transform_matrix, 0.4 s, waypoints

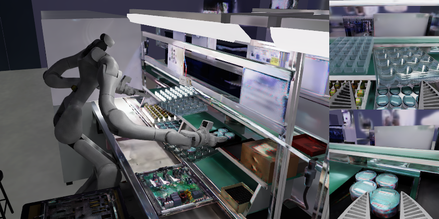R 550 -447 225, 86 40 -30, 42 -91 -2, 53. L 345 262 304, 94 1 -34, 1 -100 0, 119. Camera -308 -1707 937, 36 87 -34, 93 -38 0
right matrix: 0.282 0.420 0.863 0.550 0.113 -0.907 0.405 -0.447 0.953 -0.016 -0.303 0.225; gripper: 0.053
left matrix: 0.344 0.006 0.939 0.345 0.002 -1.000 0.005 0.262 0.939 0.000 -0.344 0.304; gripper: 0.119

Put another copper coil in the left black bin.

right matrix: 0.269 0.407 0.873 0.563 0.121 -0.913 0.389 -0.450 0.956 0.001 -0.295 0.225; gripper: 0.064
